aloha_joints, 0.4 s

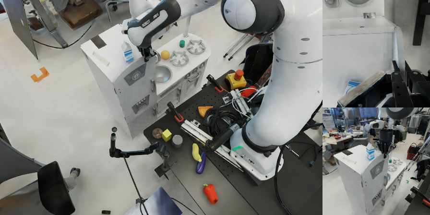R joints 9 24 3 -117 0 141 -84, 580 123 479, -1 1 -100, -100 -10 1, 10. Camera -15 457 1281, 37 -27 -89, -58 -82 0
[0.156, 0.426, 0.052, -2.049, 0.006, 2.462, -1.463, 0.12]

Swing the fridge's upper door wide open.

[0.180, 0.374, 0.038, -2.140, 0.008, 2.511, -1.334, 0.00]
